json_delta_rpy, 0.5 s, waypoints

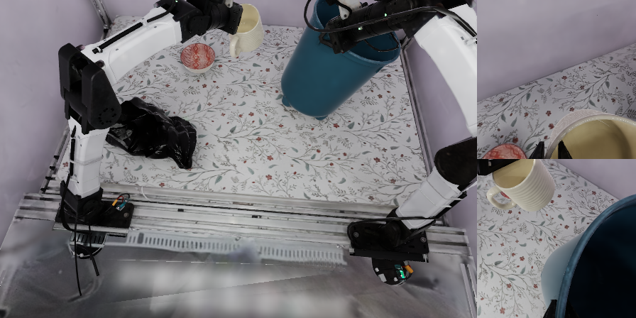R 390 -161 306, 49 44 -75, 67 -75 0, 8. L 530 67 249, 81 -29 -51, -38 -92 -8, 12. Camera -155 4 768, 42 2 -91, 8 -100 2

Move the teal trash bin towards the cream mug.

{"right": {"position": {"x": -30.2, "y": 42.6, "z": -10.1}, "rotation": {"roll": -2.6, "pitch": -2.7, "yaw": -3.3}, "grip": 0.00}, "left": {"position": {"x": 48.9, "y": 0.9, "z": -74.0}, "rotation": {"roll": 1.6, "pitch": 4.8, "yaw": -1.4}, "grip": 0.00}}
